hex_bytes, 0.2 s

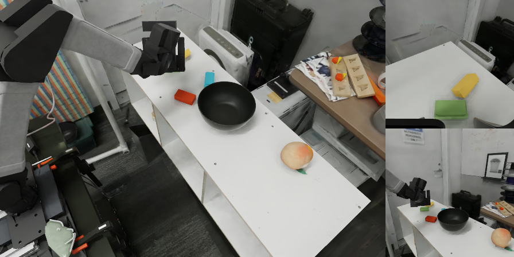R -83 537 624, 4 46 89, 100 -3 -3, 74. Camera 897, 0 83 56, 100 0 0

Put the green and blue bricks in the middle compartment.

7FC8428068098067F7001
